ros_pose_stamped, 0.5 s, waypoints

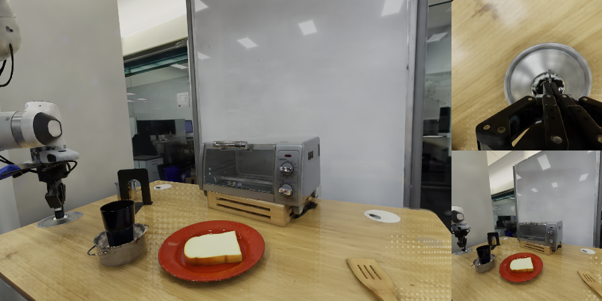R 438 320 61, 0 -1 -100, 62 78 -1, 3. Camera 80 -468 326, 88 45 -14, 45 -89 -6
pose: {position: {x: 0.4381, y: 0.3198, z: 0.0610}, orientation: {x: -0.328, y: -0.945, z: 0.005, w: 0.000}}
gripper: {position: 0.0031}

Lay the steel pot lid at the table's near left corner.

pose: {position: {x: 0.4097, y: 0.3738, z: 0.0521}, orientation: {x: -0.296, y: -0.955, z: 0.000, w: 0.001}}
gripper: {position: 0.0000}
